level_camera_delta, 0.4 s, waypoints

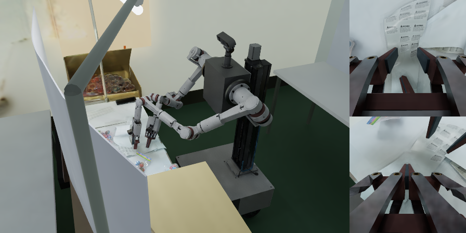R -176 1294 1555, -27 81 -52, -89 0 46, 0. L -260 1272 1534, -15 99 -5, -34 -1 94, 42. Base. Camera 1320, 0 56 83, 100 0 0

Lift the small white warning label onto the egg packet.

R501502501502500499500 L497534489499499499500 B500500500
